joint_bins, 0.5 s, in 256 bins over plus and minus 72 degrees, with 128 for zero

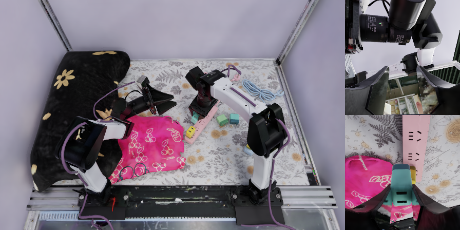R joints 33 111 96 -67 7 70, 319 -79 125, 19 -2 -98, -60 -80 -10, 27. L joints -21 98 38 81 47 -110, 298 30 276, 32 -92 23, -2 23 97, 43. Camera -178 19 964, 51 1 -86, 0 -100 -1

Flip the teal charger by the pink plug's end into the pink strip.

128 128 128 128 128 128 35 128 128 128 128 128 128 129
